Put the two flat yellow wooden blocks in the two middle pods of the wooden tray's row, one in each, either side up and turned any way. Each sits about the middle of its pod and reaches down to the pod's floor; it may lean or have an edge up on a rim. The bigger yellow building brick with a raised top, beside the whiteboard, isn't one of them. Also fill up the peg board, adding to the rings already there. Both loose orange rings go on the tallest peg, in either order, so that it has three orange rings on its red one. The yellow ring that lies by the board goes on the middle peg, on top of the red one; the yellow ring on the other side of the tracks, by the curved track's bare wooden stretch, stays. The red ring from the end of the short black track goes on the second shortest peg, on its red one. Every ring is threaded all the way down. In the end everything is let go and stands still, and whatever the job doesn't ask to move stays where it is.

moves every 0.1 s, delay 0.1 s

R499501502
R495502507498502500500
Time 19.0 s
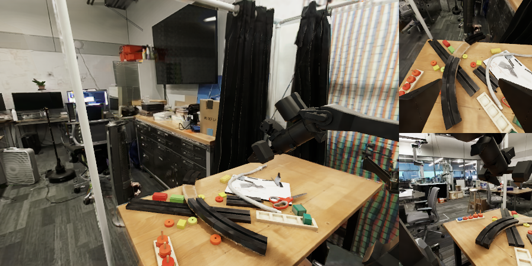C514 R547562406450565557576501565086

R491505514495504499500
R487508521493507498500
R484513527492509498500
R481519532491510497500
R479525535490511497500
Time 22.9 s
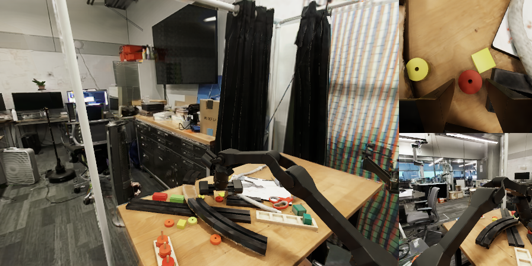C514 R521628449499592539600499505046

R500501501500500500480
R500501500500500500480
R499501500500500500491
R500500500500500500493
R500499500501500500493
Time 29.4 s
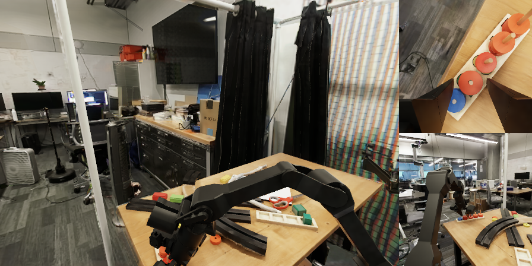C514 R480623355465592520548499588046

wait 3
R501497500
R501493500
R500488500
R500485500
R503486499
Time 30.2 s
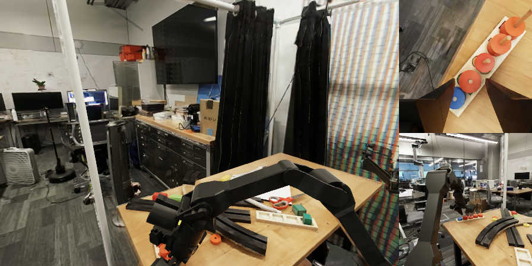C514 R480619355465592520548499588046

R506488499
R505493500
R502498500
hold
hold
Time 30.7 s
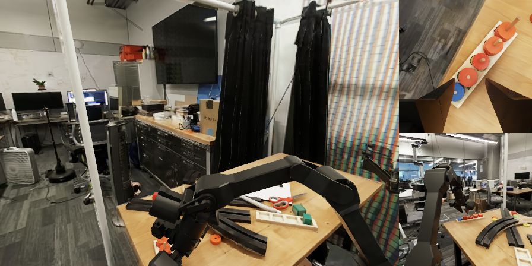C514 R481616354465592520548499588046

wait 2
R499500518500507500500
R499499562501523501500
R506497612503541504500
R521497638505551505500
R533498628505548505500
R530498586504533504500
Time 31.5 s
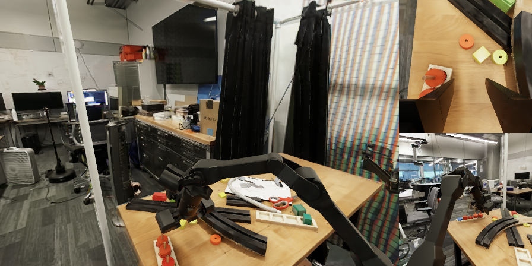C514 R488616404482588544591498541046

R514500536502514501500
R501500505
R498499498
hold
hold
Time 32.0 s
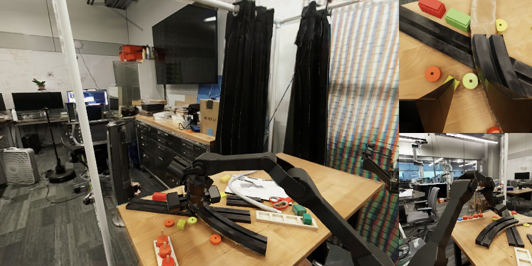C514 R491615413487587548596498530046

hold
hold
hold
R502503496496500499460
R505505492493500498460
R503509495492500498469
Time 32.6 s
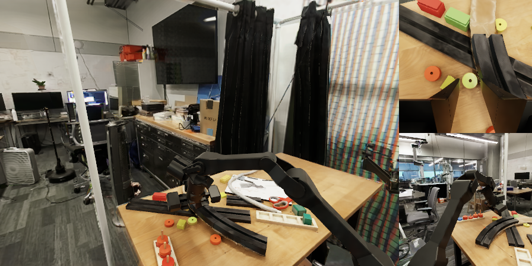C514 R492616411488589543595498530010

R500512501494500499490
R499513504
R498514504
R498513504
R498513503
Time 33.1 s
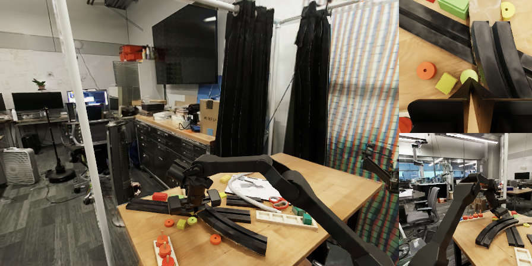C514 R492622412489592539596499529000

R499512503
R499511503
R500507502
R500505502
R500504501
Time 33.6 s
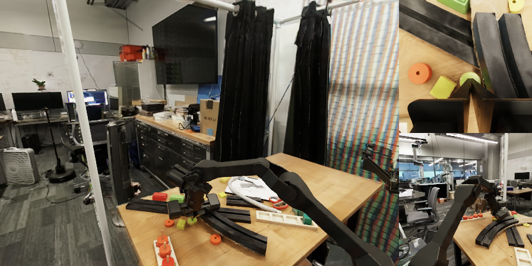C514 R492627414489592539596499530000

R500502501
R500502499
R500501498
R500501496
R500501495
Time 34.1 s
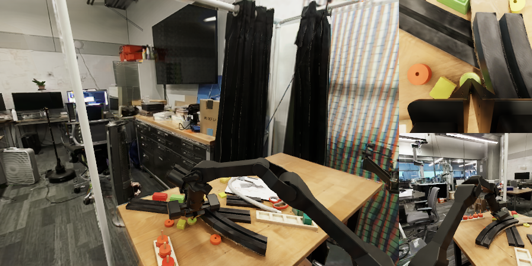C514 R492627414488591539595499530000

R500502492
R500501491
R500501491
R500502490
R500502490
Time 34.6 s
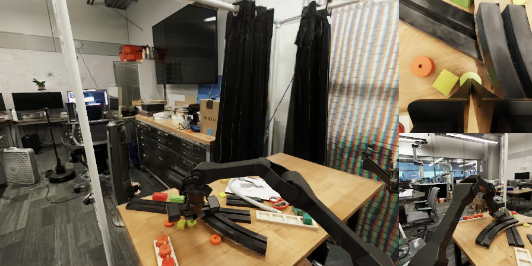C514 R491627410488591539595499530000

R500502490
R499501490
R500501490
R500502490
R500502491
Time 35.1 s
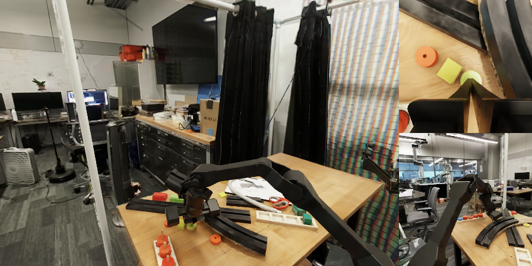C514 R491627405488591539595499530000

R500501490
R500502491
R500501494
R500501496
R500501495
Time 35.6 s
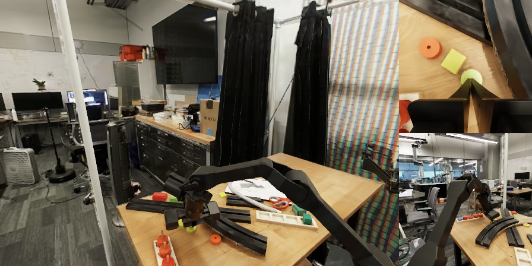C514 R491627402489591539595499530000

R500502495
R500502497
R501499498498499499500
R501496497497498499500
R501493497496497498500
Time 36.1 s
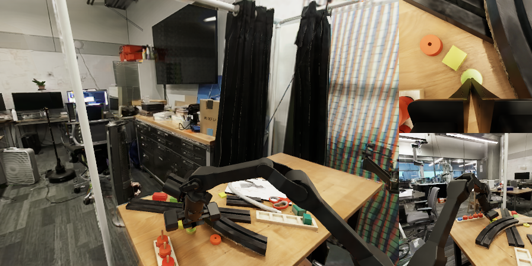C514 R491627400489592538595499530000

R501490498495496498500
R501489502495495498540
R501490504495495498540
R501494503497497499538
R500498501499499500517
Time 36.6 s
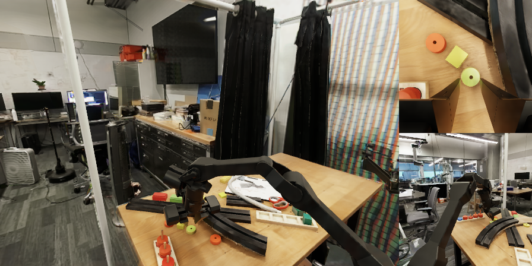C514 R492622401490595529593499537047

hold
hold
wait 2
R500504501
R500509501
R500510502
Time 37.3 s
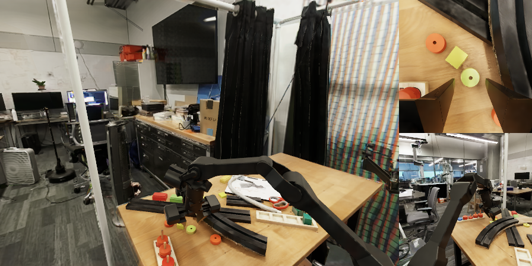C514 R491624401489595529593499538047

R499509502
R500506502
R500505501
R500507500
R500506500
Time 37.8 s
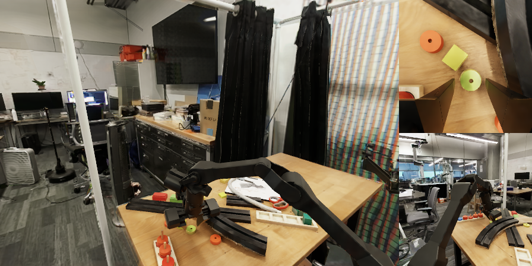C514 R491627401489595529593499537047

R500505500
R500503501
R500503500
R500502501
R500501500500501500479
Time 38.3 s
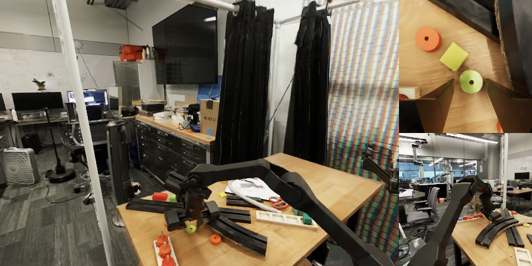C514 R491629401489595529593499537047

R500500500500501500479
R500499500500500500491
R500500501500500500494
R500500501500500500494
R500499501500500500494
R500497500500500500504
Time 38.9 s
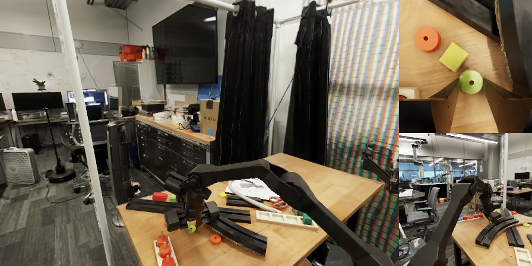C514 R491629401490595529593499537033

R500493500
R500492500
R500489500
R500489500
R501490499
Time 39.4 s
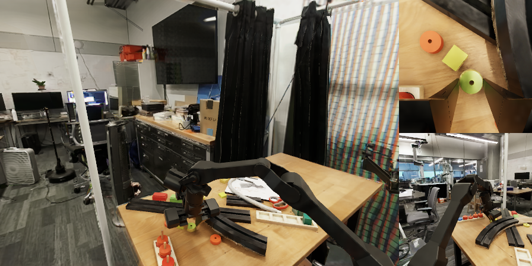C514 R491626401490595529593499537033

R501494499
R500498501
hold
hold
hold
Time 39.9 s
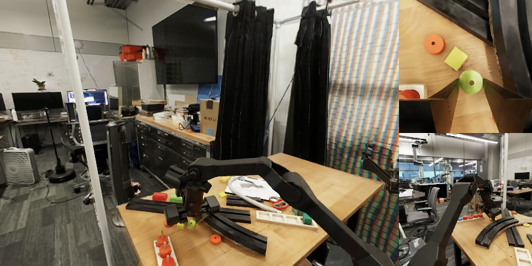C514 R491624401489595529593499537033

hold
R495497488500496500500
R484490458500484499500
R475482424500472499500
R475478403501465500500
R484479408501467500500
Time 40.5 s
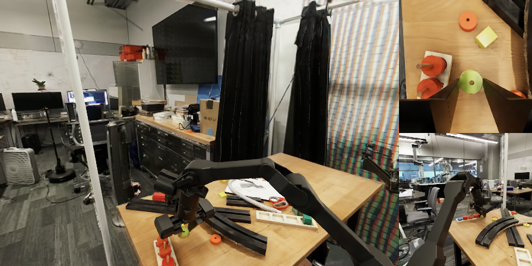C514 R483618376481595524576499564033

R493486438500478500500
R498494475500491500500
R500499496
R501501501
hold
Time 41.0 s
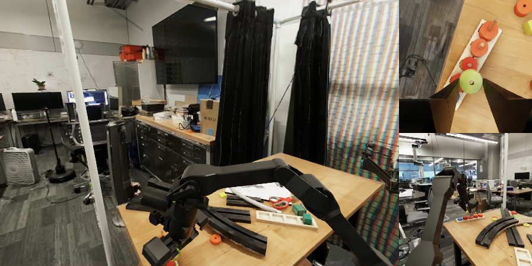C514 R481614360477595520562499578033

hold
hold
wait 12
R496502503
R492503506
R491505507
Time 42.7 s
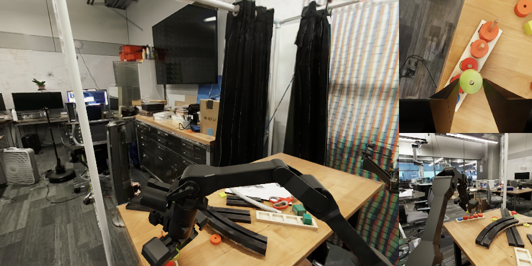C514 R480615361477595520563499578033

R491505506
R492504505
R494504505
R496502503
R497503502
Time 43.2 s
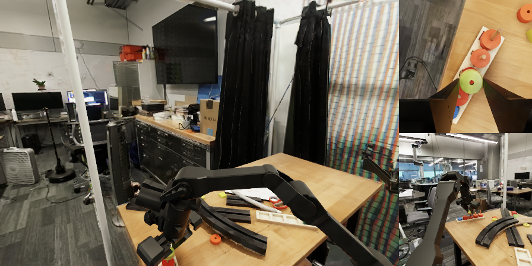C514 R476617364477595520563499578033

R498503501
R499502500
R500503499
R500504500
R500505500
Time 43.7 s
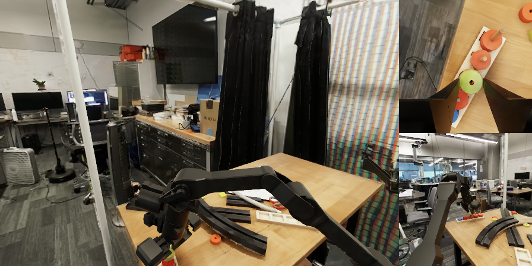C514 R476619364477595520563499578033

R499505500
R499507499
R500509500
R500509500
R500506500
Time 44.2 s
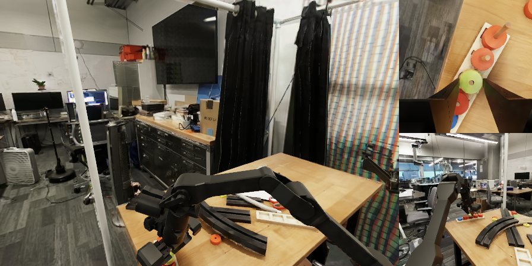C514 R476622364477595520563499578033

R499503500
R500503499
R499501499500499500515
R500501500500500500515
R499499500500500500510
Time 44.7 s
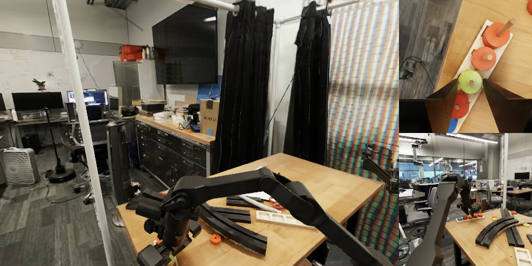C514 R476623364477595520562499578050

R500500500
hold
hold
hold
R500497500
R501493500
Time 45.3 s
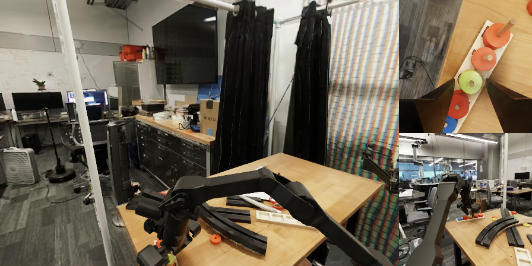C514 R476623364477595520562499578047

R501488500
R501486500
R501485499
R503487499
R504488499
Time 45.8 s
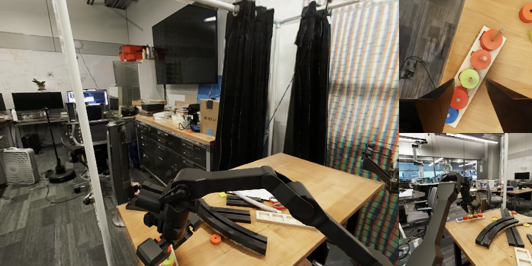C514 R477617364477595520562499578047

R505487499
R506487498
R506487499
R506488499
R506487499
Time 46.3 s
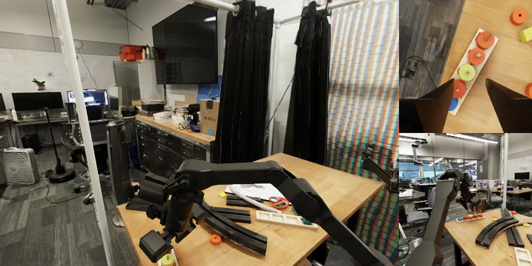C514 R479611364477595520562498578047

R503492499
R500497500
hold
hold
hold
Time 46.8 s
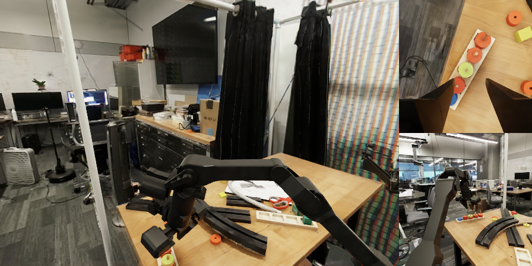C514 R480609364477595520562499578047

R499501503500499501500
R498504512499496501500
R496508525500493502500
R495511537500491504500
R496513545501489505500
R498513552503487506500
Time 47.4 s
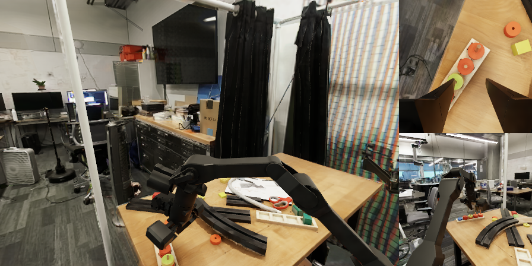C514 R478613377470594516553503585047

R501513555504486507500
R504512555505486507500
R506510551506487506500
R508508544506489506500
R507506533505492505500
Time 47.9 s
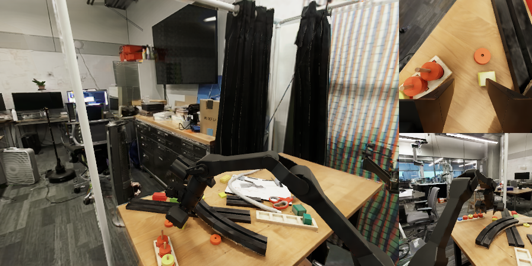C514 R480619403456589514532501595047

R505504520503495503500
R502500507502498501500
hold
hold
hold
